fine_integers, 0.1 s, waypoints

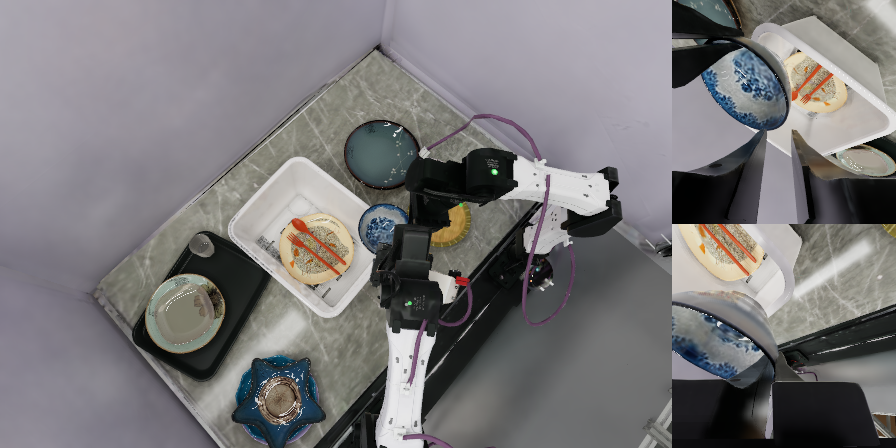R 249 -67 266, 25 24 -94, -67 -65 -35, 5. L 250 29 314, 21 -38 -90, -42 80 -43, 26. Camera 188 232 1119, 21 -22 -95, -72 -69 0
24862,-6654,26634,-25822,10916,-2001,496,25018,2850,31355,-7141,28722,-6498,2565

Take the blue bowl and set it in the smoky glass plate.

24785,-6709,26588,-25854,10885,-2030,0,24605,3285,30555,-7308,29000,-5850,2478
